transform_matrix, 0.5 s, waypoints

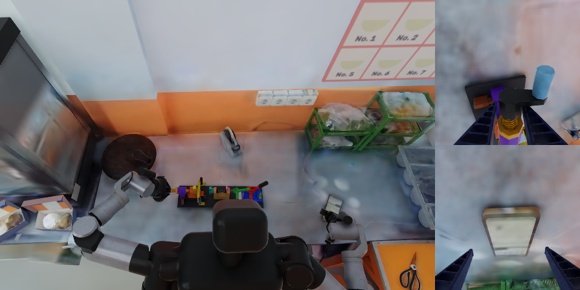R 230 -575 55, 39 -27 -88, 54 84 -2, 90. L 388 274 99, 25 -24 -94, 96 -6 27, 33. Camera -100 49 1320, 53 -3 -85, -5 -100 1
right matrix: -0.744 0.540 0.393 0.230 0.467 0.841 -0.272 -0.575 -0.477 -0.019 -0.879 0.055; gripper: 0.090
left matrix: 0.118 0.960 0.254 0.388 0.970 -0.057 -0.237 0.274 -0.213 0.274 -0.938 0.099; gripper: 0.033

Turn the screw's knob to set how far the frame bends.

right matrix: -0.745 0.540 0.393 0.250 0.467 0.842 -0.272 -0.588 -0.478 -0.019 -0.878 0.011; gripper: 0.091
left matrix: 0.117 0.960 0.253 0.388 0.970 -0.056 -0.235 0.274 -0.212 0.273 -0.938 0.099; gripper: 0.032
